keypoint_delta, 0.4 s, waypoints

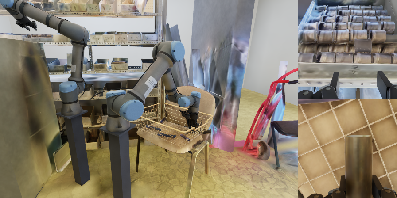R 344 625 1147, -4 100 -1, -40 -1 92, 32. L -1005 -179 1476, -12 47 88, 99 0 13, 50. Camera 647, 0 29 96, 100 0 0

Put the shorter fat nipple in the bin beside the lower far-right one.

R491399501486500546513498487 L500500500496500500505500501
